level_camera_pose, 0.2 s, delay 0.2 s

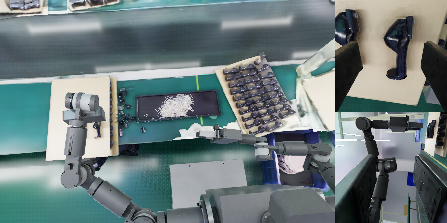R 151 953 160, -98 -19 7, -19 98 1, 32. L -363 1009 223, -8 100 -5, 98 9 16, 51. Camera 1139, 0 96 27, 100 0 0
R538738290402481507481598501032 L409752306492600495598509516051

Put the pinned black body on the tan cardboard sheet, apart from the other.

done
